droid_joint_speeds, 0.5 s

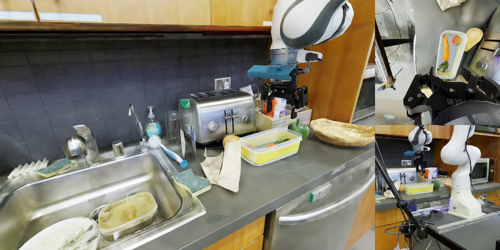R joints -2 -9 4 -140 -7 133 92, 472 1 168, 2 -10 -100, 100 6 1, 85. Camera 80 531 366, 86 -38 -35, -43 -90 -6

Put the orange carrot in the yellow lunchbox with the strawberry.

[-0.01, 0.01, 0.01, 0.00, 0.00, 0.00, 0.00, 0.00]
